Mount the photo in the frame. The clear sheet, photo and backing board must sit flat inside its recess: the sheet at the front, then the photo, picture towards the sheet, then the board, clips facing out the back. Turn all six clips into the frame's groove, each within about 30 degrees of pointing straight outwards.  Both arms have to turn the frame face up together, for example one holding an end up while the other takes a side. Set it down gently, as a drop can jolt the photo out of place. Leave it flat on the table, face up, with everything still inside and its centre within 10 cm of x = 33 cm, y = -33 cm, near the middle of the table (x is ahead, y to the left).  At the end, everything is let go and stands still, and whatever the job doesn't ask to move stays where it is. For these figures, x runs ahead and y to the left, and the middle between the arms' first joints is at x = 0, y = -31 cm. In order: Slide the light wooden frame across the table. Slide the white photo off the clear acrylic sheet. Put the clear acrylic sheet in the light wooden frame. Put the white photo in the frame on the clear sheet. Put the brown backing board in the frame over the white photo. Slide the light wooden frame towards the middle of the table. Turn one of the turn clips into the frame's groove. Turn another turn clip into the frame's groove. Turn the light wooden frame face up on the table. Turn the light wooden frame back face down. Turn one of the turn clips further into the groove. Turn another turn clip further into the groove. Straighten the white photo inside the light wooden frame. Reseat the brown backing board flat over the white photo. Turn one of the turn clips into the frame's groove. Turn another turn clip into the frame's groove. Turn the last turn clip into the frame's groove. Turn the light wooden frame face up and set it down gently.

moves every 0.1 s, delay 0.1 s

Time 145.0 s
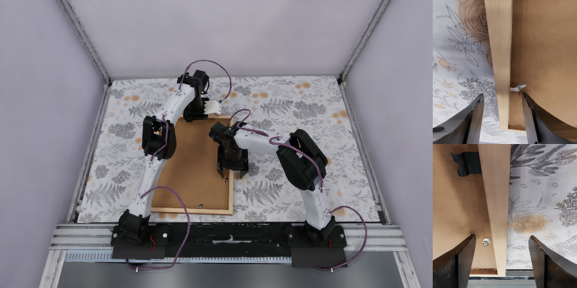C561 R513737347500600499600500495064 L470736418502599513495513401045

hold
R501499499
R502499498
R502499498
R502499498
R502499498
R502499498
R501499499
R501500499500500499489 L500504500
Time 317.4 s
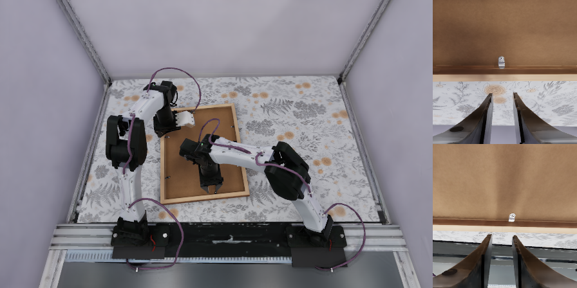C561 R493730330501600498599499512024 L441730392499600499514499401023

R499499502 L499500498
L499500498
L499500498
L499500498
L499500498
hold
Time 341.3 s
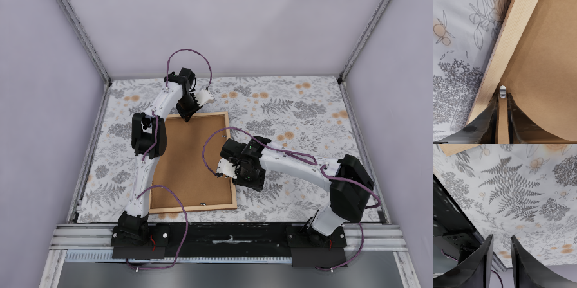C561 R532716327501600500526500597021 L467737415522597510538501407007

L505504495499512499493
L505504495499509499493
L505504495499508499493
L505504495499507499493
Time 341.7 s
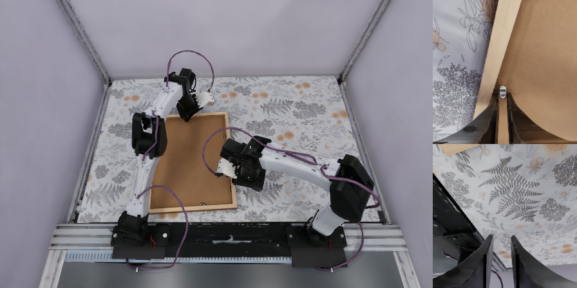C561 R532716327501600500526500597021 L467737415522597509533501406007

L505504495498507499493
L505504495498506499493
L505504495499506499493
L505504495499506499493
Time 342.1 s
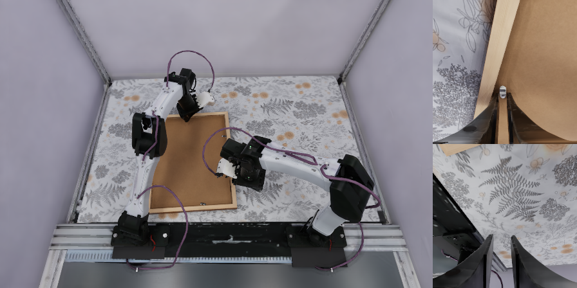C561 R532716327501600500526500597021 L467737415522597509531501405007

L504504495498505499493
L503504496498504499493
L503504496498504499493
L504504496498504499493
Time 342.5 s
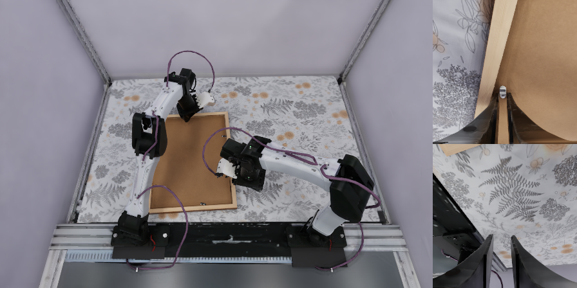C561 R532716327501600500526500597021 L467737415522597508530501405007

L502504498498504499514
L500504500499504499508
L500504499499503499507
L501504497498503498500
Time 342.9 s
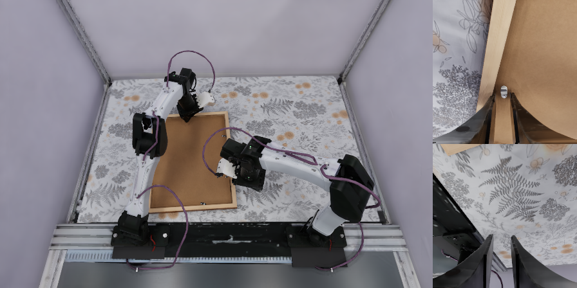C561 R532716327501600500526500597021 L467737415522597508529502404015

L502492497498502498500
L501480497498502498500
L501473497498502498500
L501466496499502498500
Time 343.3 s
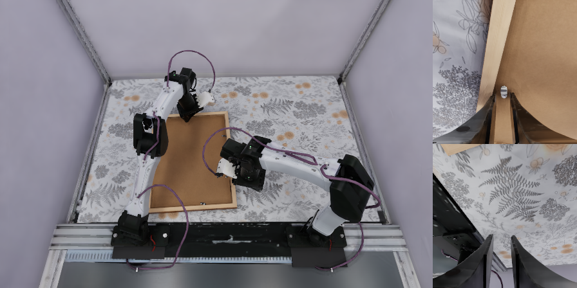C561 R532716327501600500526500597021 L467737416521597507529500404015

L498464487500502498500
L495465478
L489467462
L487456460503501498500
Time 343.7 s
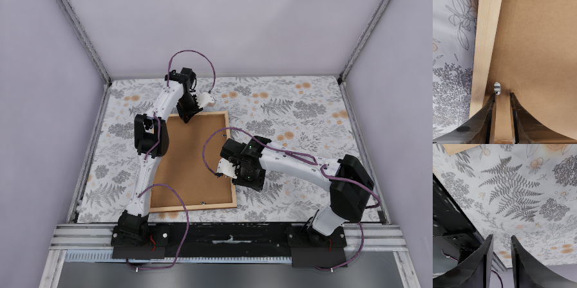C561 R532716327501600500526500597021 L466737410519598501528495404015

L485455455505501498500
L484456453508502499500
L480465444507502502505
L476472436506503504505
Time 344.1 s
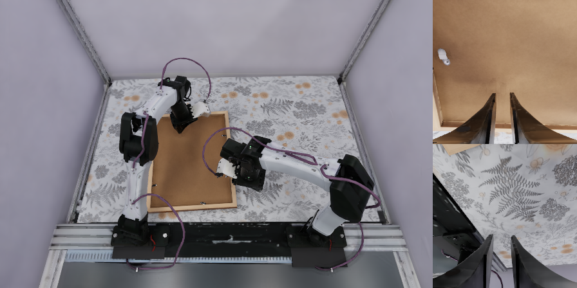C561 R532716327501600500526500597021 L458731390516599498528494404017

L474476430505503506506
L474479426504503507500
L473480424504503507500
L474482422503504508500
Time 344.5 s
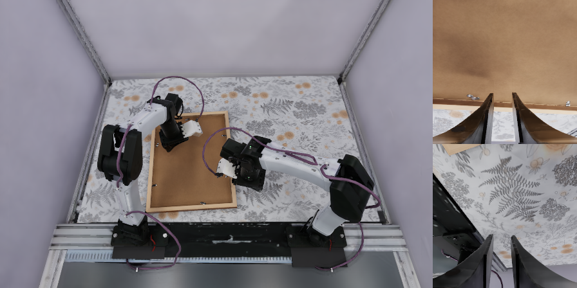C561 R532716327501600500526500597021 L449730369508600498527496404021

L474485420502504508500
L473488418501504508500
L479502434501502506500
L486515450501501504500
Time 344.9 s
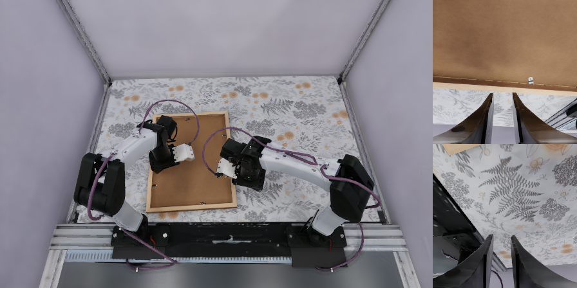C561 R532716327501600500526500597021 L441728345499600499523499403021

L494514471
L499508485
L503497496503499498500
L503494498503499498500
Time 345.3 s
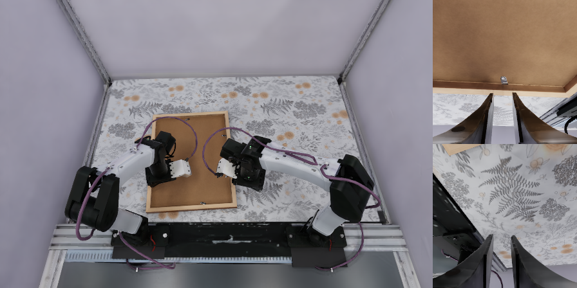C561 R532716327501600500526500597021 L439733340496600498522499402021

L502494495
L501494493
L500496493
L500499492
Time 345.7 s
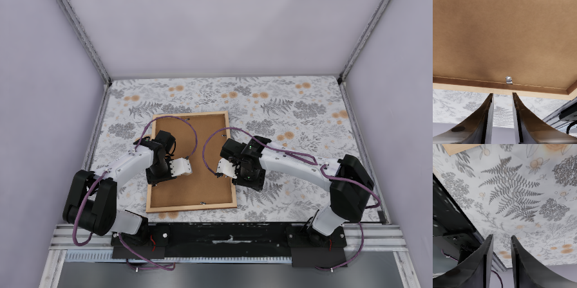C561 R532716327501600500526500597021 L439732340498600503522503403021

L499501492496500500500
L500501494497500500500
L500501496
L501501498
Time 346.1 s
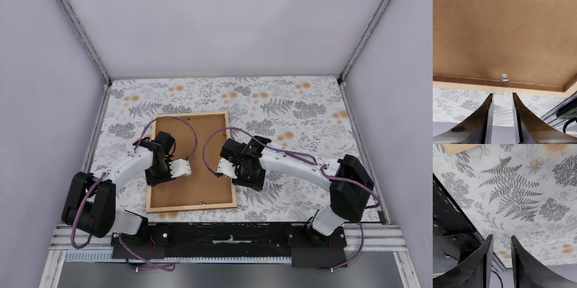C561 R532716327501600500526500597021 L439732339497600501523501403021

hold
hold
hold
hold
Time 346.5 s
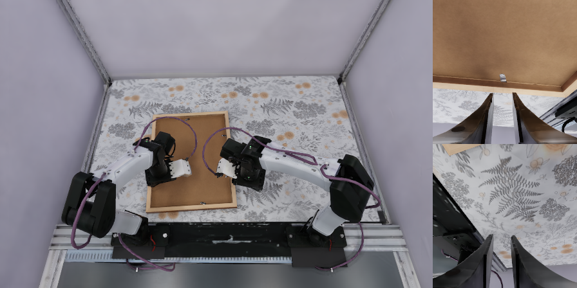C561 R532716327501600500526500597021 L439732338498600500523501403021

hold
L499503502500505500500
L498505502500510500500
L498505502500510500500
L499504504501508500500
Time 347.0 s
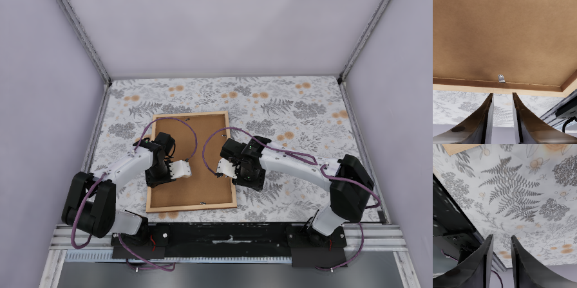C561 R532716327501600500526500597021 L439733337497600498519499402021

L501501507502505499500
L501501507502504499500
L501507507502503499500
L501514507502503499500
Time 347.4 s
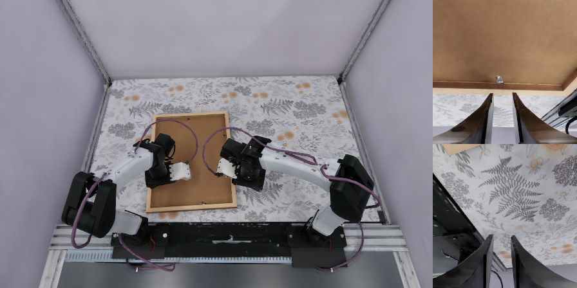C561 R532716327501600500526500597021 L439733337497600498516498401021

L501520505
L501522505
L501516506
L501510506
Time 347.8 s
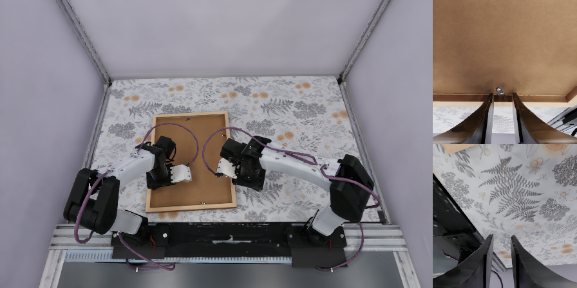C561 R532716327501600500526500597021 L439738337498600498515498401021

L500506505
L500505506
L500505505
L500505506
L501505505
L501505505
L500505505
L500505505
L501505505
L501505505
L500505505
L500505507502492500491
L500505508502483500491
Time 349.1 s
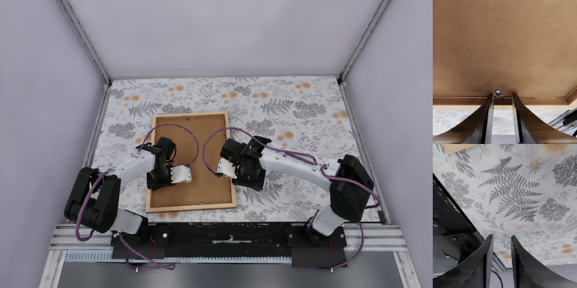C561 R532716327501600500526500597021 L439738337498600498515498401019

L500505507502483500481
L500505505501486499485
L500505503501491499491
L500502501500492499493
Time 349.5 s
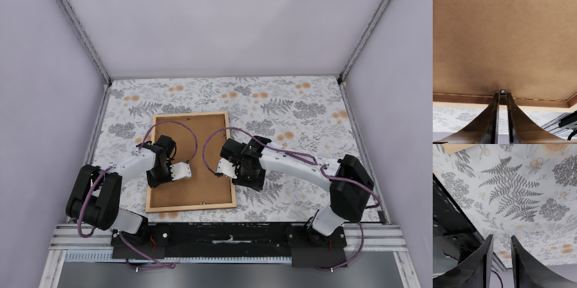C561 R532716327501600500526500597021 L439738339497600499523500403007

L500502501500493499493
L501502501500493499493
L500502502500481499493
L499502502500469499493
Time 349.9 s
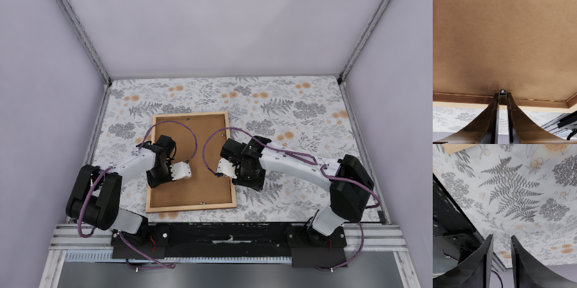C561 R532716327501600500526500597021 L439738339497600499525500403007

L499501502500458499493
L498501502500452499493
L497501502500450500493
L497501501500449500493
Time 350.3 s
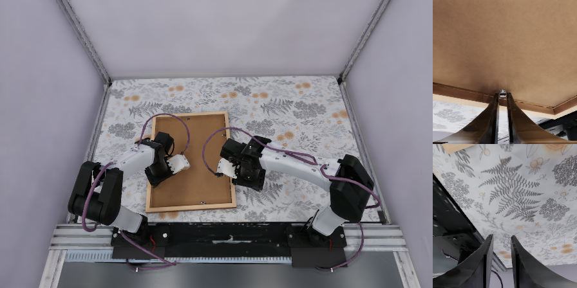C561 R532716327501600500526500597021 L438738339499600498563499422007

L496501501500449501493
L496501501500450501493
L496501500500450501493
L495501500499450502493
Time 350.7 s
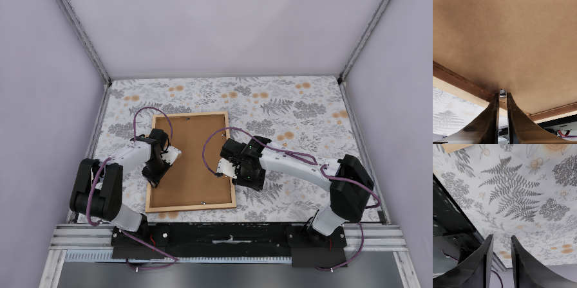C561 R532716327501600500526500597021 L438738339501600499588499452007

L496501500499463502493
L496501500499476503493
L496501500499487503493
L496501500499492503493
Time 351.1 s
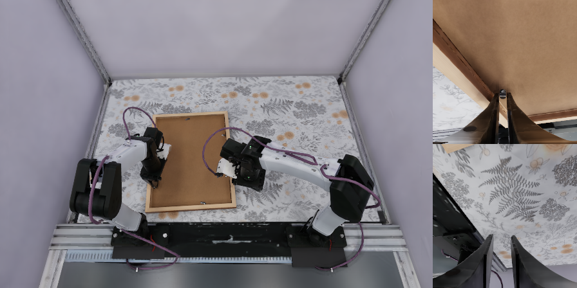C561 R532716327501600500526500597021 L438738339502600499597498477007

L496501500499494503493
L496501500499495503493
L496501500499495503493
L496501500499495503493
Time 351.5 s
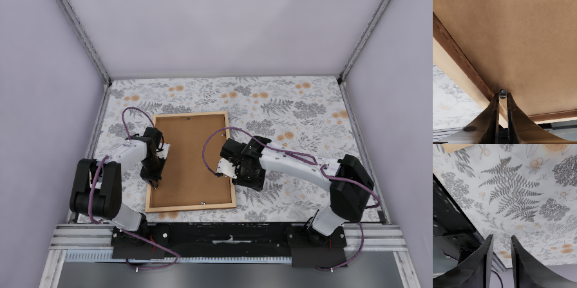C561 R532716327501600500526500597021 L438738339501600499598498478007

L496501500499495503493
L496501500499496503493
L496501500499496503493
L496501500499496503493
L496501500499496503493
L496501500499496503493
L496501500499496503493
L498501500499496503514
L499501499499496503507
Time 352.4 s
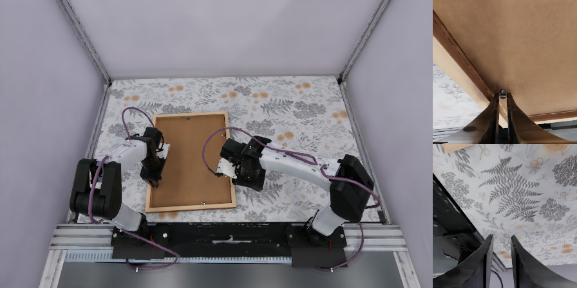C561 R532716327501600500526500597021 L438738339501600499598499479011

L499501499499496502506
L499501499499497502500
L498493499499497502500
L499484499499497502500
